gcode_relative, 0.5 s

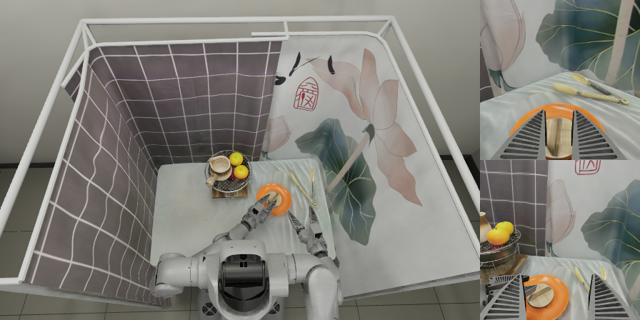R 307 -288 246, 93 16 -35, 17 -99 0, 98. L 425 -176 102, 70 -61 -37, -66 -75 0, 39. Camera -129 17 1517, 49 -2 -87, -3 -100 0

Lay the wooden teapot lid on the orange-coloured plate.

T1 G91 G1 X-0.5 Y0.1 Z-0.2 A0.0 B0.1 C0.1 S99.3
T2 G91 G1 X-2.4 Y3.0 Z5.7 A0.0 B0.0 C0.0 S40.8
